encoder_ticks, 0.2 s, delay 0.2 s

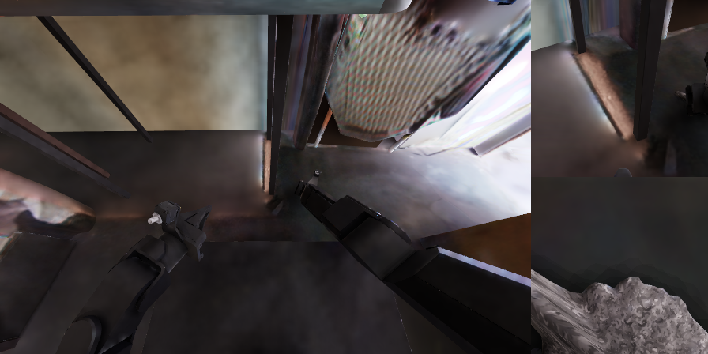R joints -26 2 40 -32 -57 -35 14, 570 -183 16, 42 -18 -89, -44 -90 -3, 66. L joints -37 -14 4 136 17 -19 -32, 346 158 398, 83 -42 -38, -45 -89 0, 0. Torso joints 327. Base. Camera 219 26 770, 50 0 -86, 0 -100 0
1754,2076,2499,1683,1394,1644,2208,66,1626,1887,2095,3601,2241,1832,1689,0,327,0,0,2048

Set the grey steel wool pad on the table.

1767,2093,2506,1620,1402,1612,2229,62,1626,1887,2095,3601,2241,1832,1689,0,327,0,0,2048
